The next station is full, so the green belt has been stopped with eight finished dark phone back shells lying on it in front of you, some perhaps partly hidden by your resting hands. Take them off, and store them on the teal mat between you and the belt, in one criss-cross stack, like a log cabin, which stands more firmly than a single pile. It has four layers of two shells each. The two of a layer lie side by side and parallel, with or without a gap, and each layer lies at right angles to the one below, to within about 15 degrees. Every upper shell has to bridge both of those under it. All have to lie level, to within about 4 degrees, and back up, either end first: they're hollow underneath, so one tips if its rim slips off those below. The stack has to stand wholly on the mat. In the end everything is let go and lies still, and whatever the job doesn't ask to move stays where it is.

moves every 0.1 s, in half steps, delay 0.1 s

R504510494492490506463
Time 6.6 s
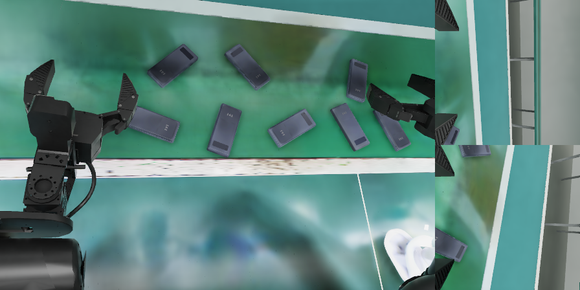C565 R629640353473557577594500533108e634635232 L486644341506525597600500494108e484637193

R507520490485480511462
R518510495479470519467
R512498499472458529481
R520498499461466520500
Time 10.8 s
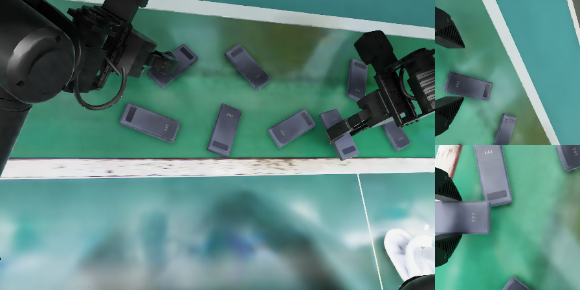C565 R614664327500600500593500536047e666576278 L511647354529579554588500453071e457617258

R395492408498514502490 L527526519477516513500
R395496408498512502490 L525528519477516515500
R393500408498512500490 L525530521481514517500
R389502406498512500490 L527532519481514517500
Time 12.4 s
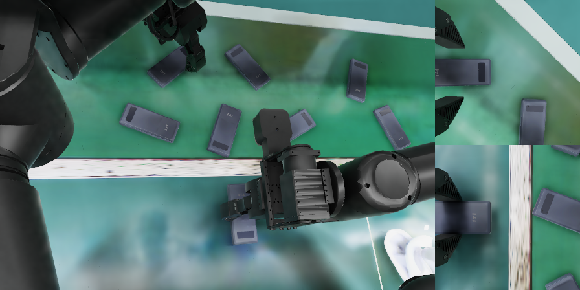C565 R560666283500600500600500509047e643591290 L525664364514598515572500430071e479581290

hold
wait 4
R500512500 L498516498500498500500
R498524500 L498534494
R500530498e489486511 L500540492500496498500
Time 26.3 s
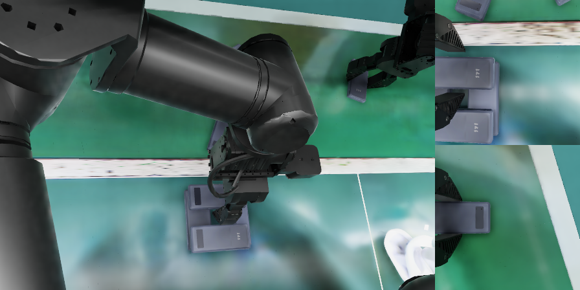C565 R641673371505598520597500476047e656577287 L549670291500600499509500400061e482564292

R487458477500498500490 L503464518502488500500
R472468452500496500490 L504478532502476500500
R451472411500490502490 L507486552502458500509
R438466385500488502490 L507486564502446500509
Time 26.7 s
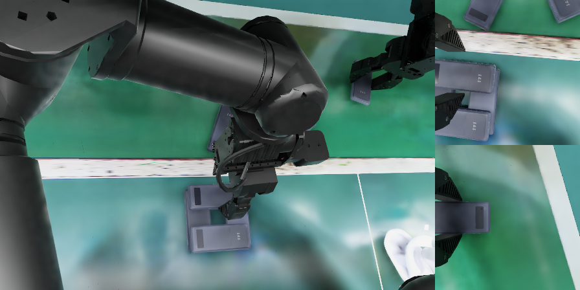C565 R637666364505598520598499478047e663575282 L550664294500600499521499402062e482561292

R426468376500488502490e562504425 L506488574502440500507
R422472380500488500490e545506436 L504492574502440500500e496508500
R414480381500488502490 L504498572502442502500e496518502
R412482383500488502490 L507502566500440500500
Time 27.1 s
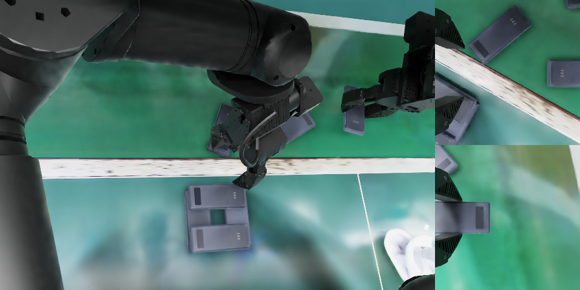C565 R621659338503598521599499486047e674575269 L552662309500600499564499423069e482560292

R410486387500488502490 L507506566502440500500
R408490391500488502490 L502510568502442502500
R403498395498486500490 L503514558500448502500
R397500396498486500490 L503514552500454502500e498544500
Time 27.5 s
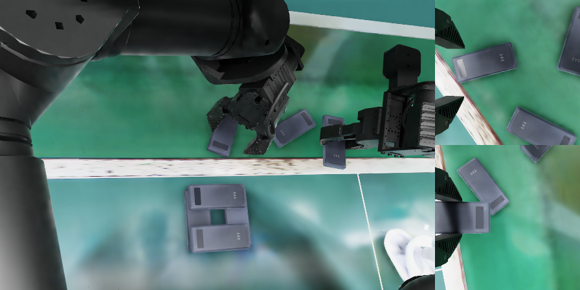C565 R604657317502598521600499493047e674577267 L554663322500600500589500455069e483564292

R389504400498486502490 L502512536500468500500e492548500
R387506402498486502490 L509508519498478496500
R383510406498486502490 L505502510500490498500
R379512407498486502490 L502500504
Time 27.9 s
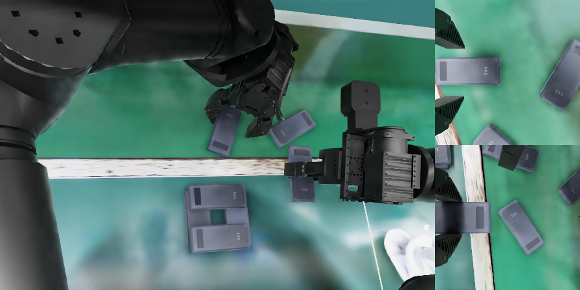C565 R582657299501598522600499501047e663584277 L554665327500600500596500471069e482570292

R388514418498488502490 Le494524498
R401510435500488500490 Le492528498
R432506458502490498490e400470571 L504500498
R455504474502492498490e426476544 L502496500
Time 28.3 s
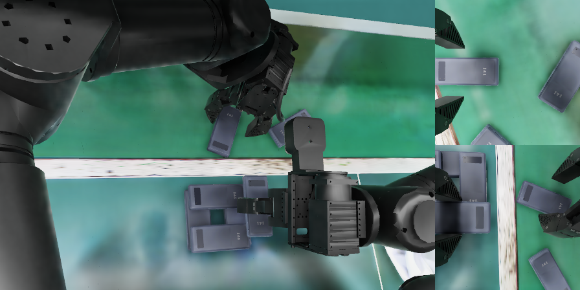C565 R562660285498598520600501507047e645587291 L554665327500600500596500471069e482572292

R481504489
R492502498
hold
hold
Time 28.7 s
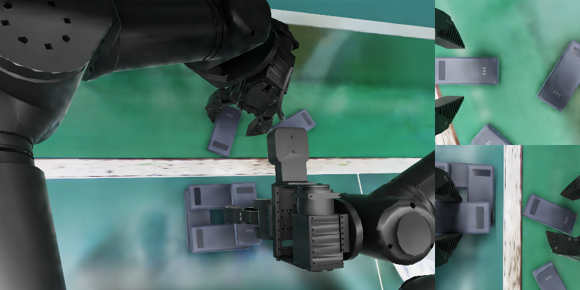C565 R559660283498598521600500509047e638585295 L554665327500600500596500471069e482572292

hold
hold
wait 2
R500512500 L498518502
R500526502 L498536504
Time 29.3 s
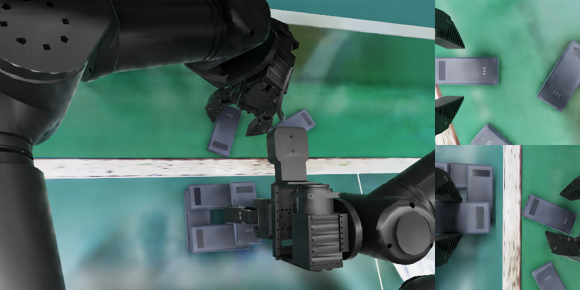C565 R559660284498598521600500509047e638585295 L554665328500600500596500471069e482573292

R502530500 L498542500
R502528498e483478513 L498538498
R500520498e479466519 L498528500e504532496
R504512506 L500520500e502530496
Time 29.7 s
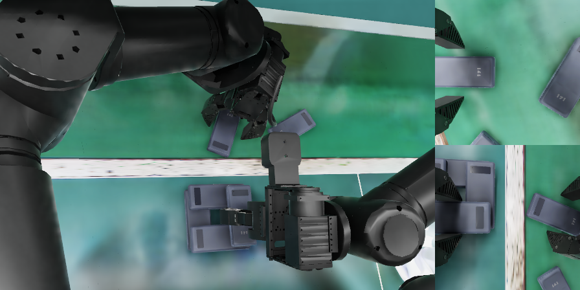C565 R559666283498598520600501508047e636584296 L554672328500600501596500471069e483577291

R502506502500500500516 L504510498498498500464
R502504500500500500516e485474511 L502504500500500500464
R502502500500500500513e479464515 L502502500500500500471
R502498502502498498506 L502502498500500500488
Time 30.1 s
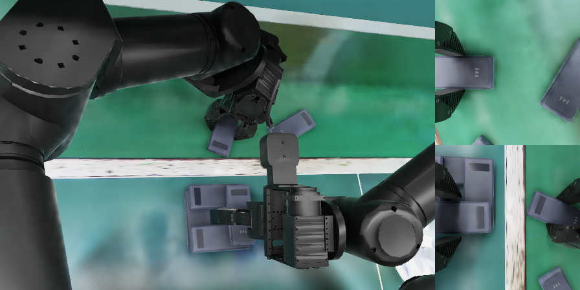C565 R559667284498598520600501508061e634580298 L554674328500600500596501471047e483580291

R502478500 L502480498500500500488
R500460498 L500460500500500500487
R511466527500494502500e520434503 L466452490500494498490e444494489
R525480553500488502500e544420494 L429456480500490498490e407498477
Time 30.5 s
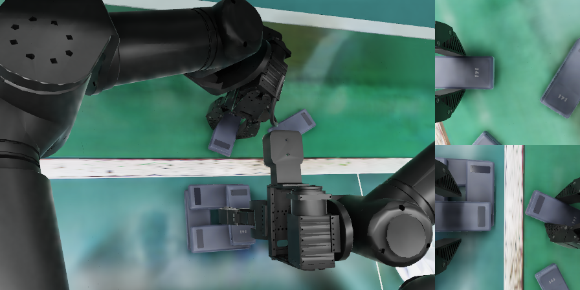C565 R560663284498598520600500510062e635575298 L552670327499600500596501471047e479578290

R547480599504484498508 L400458453498484498490
R556482623504478498508 L393448432500480498490
R553482641504478500506 L414458415500478498490
R547484641502478500500e541462474 L445470405500480498490
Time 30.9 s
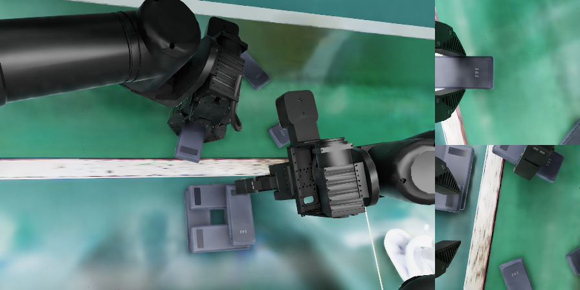C565 R567660301494598519597501526068e646561295 L532661318499600500599501485047e457577282

R533488640502478500500e513478491 L490488389500480498490
R521492639502478500500 L516498381500478500490
R509496639504476500500 L547508376498484500490
R501500640504476500500 L560516383498486498490e529522522
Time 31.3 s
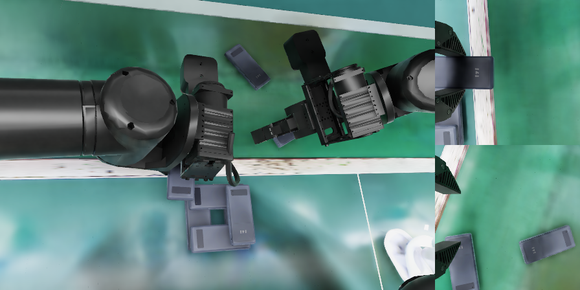C565 R574660331490598517589501546069e646556294 L531659295499600501600501503047e446579274

R491506640502476500500 L557516409496490498490e540510532
R483508639502476500500e410518537 L541512436498496500490
R477512623502478498500e404528533 L519506473
R468516606500482500500 L505504484
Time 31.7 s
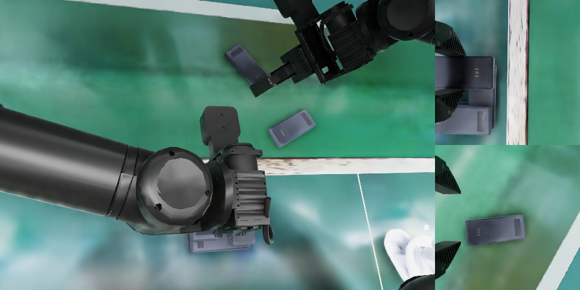C565 R573662355488598516580500560069e633556300 L539660282500600501600499508047e451582277

R470510577500486502500 Le511462517
R479506553502492500500 Le513454519
R491504526 L496500506
R492500508
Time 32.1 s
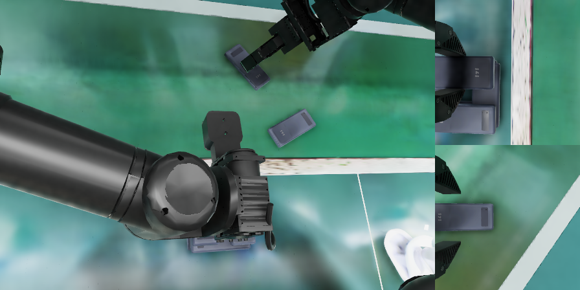C565 R568665369486598515574500567069e619560303 L540661281500600501600500508047e453578279

R496496502
R496494502
R494494502
R494494502
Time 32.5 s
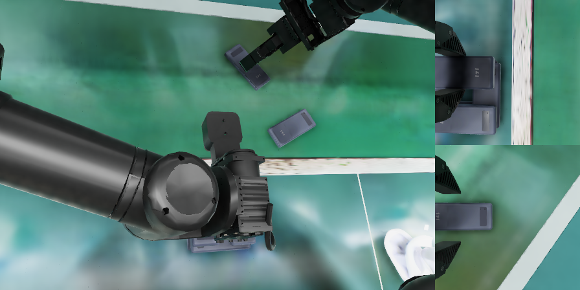C565 R568665369487598515574500567069e617560303 L540661281500600500600500508047e453577279

R496496502
hold
hold
hold
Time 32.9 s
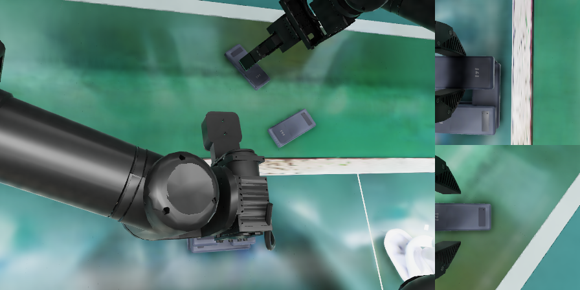C565 R568664369486598515574500567069e617560303 L540661281500600500600500508047e454577280

R498518500 L502512498
R496534502 L502524496
R500544498 L500530496
R502540498 L498528496e512492509
R502530498 L498520498e513484511
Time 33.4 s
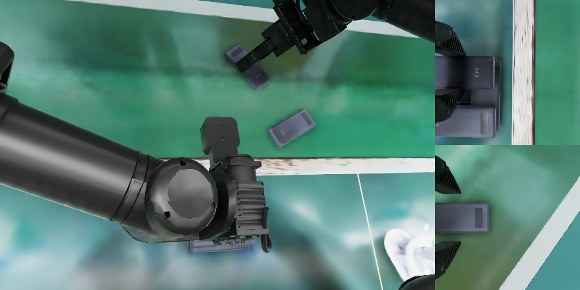C565 R567670370486598516574500567069e615563303 L540666280501600500600499508047e455578280

R502522498 L496512502
R502512500500500500465 L498508502500498502516
R502506500500500500465 L500504502500498500515
R502504500500500500472e502514500 L500502500500500500513
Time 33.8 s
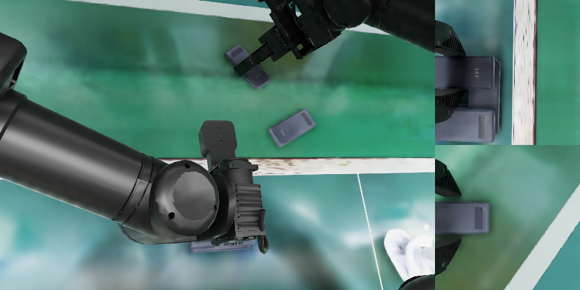C565 R567673370486598515574500567047e615565303 L540668281500600500600500509056e456576281

R502504500500500500488e502516500 L498502500500500500506e506486506
R500484498498500500488 L498482500e502476504
R502464498500500498488 L498460502
R493452476500490500490 L490450503500502500500
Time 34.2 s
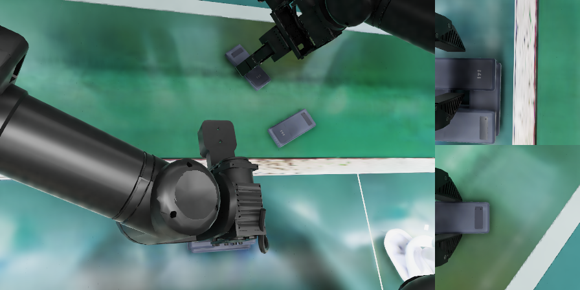C565 R567672369486598515574500567047e616565303 L540666280500600500600500509061e455574281

R485452449500480500490 L478452507500504498500
R477448407502466500490 L459444510502506498508
R466440378502458502490e583476484 L445436511502508500508
R463444366502454502490e571488484 L439444513502510500507
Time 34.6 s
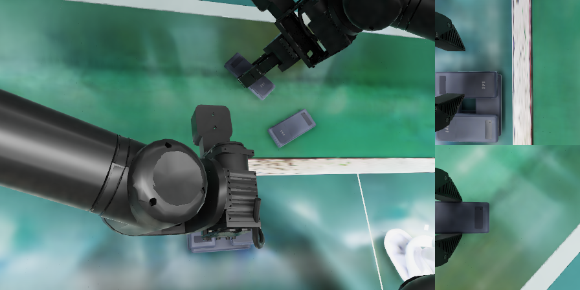C565 R564661351484598511559500581047e627558301 L531654281499600499600501505067e446567274

R459452368502452502490 L439456515502508498500
R463468368502452502490 L439470511500508498500
R463476374504452502490 L439480511500508500500
R465490372504452500490e510518499 L437492511500506500500
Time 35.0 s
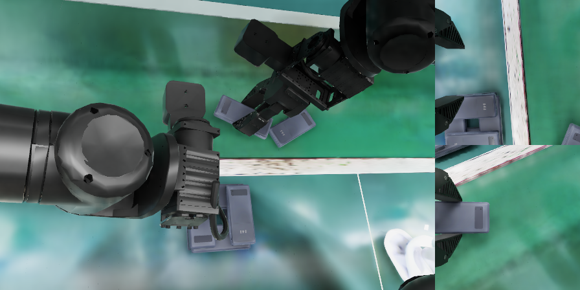C565 R556656322480598504529502596047e635556299 L519647283500600500600500498069e435562262

R465496372504452500490e498528502 L435500511500506500500
R464504382502458502490 L443506509500506500500
R467506398502462502490 L452510507500506500500
R476506431502472502490 L466510504
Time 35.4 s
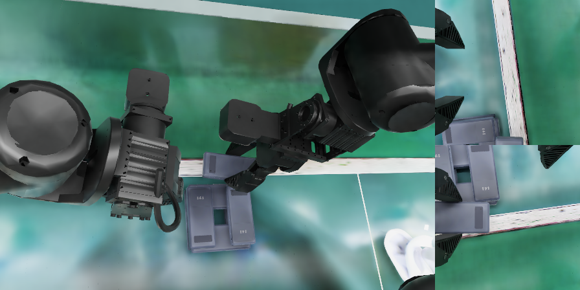C565 R551657297480598498500502600047e634558300 L507648285499600500600501492069e428563253

R480502457504482502490 L478506503498502498500
R487498487504492502490 L492502502
R492496500e500514500
R493496510e504514500
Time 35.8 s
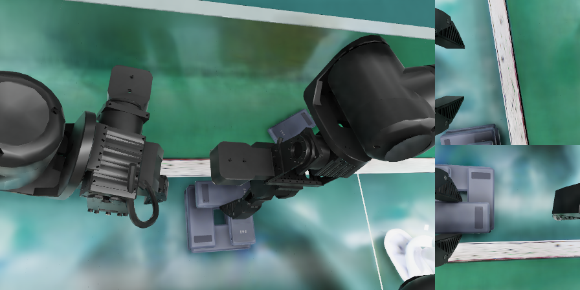C565 R549658290481598496492502600047e631560301 L504649286500600500600500491069e427564249

R493494514
R493494516
R493494514
R498496508
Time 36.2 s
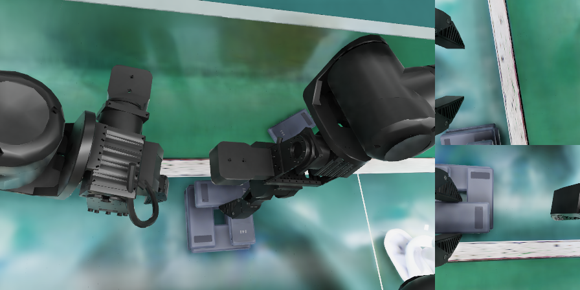C565 R548658291480598497492501600047e632561301 L504649286500600500600500491069e427563249

R498498506
hold
hold
hold
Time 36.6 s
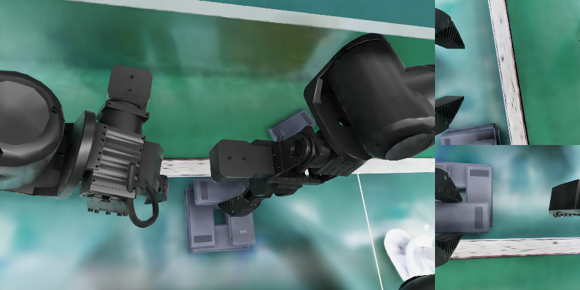C565 R548657292480598498492500600047e632562301 L504649286500600500600500491069e427563249

hold
R500512500
R498524500
R498530496
R500528496
R500520496
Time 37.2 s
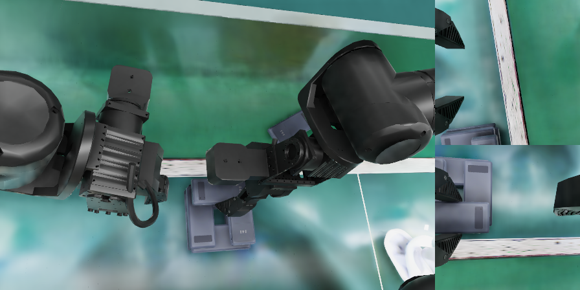C565 R548662292479598499492500600047e631564301 L504649286500600500600500491069e427563249

R500516496
R500510498500500500516
R502506498500500500516
R500502498500500500514
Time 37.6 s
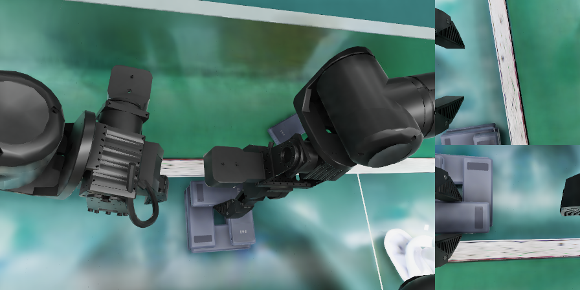C565 R548664292480598499492500600053e631565301 L504649286500600500600500491069e427563249

R500502498498500500506
R500482496
R500462498
R519462523502494498500
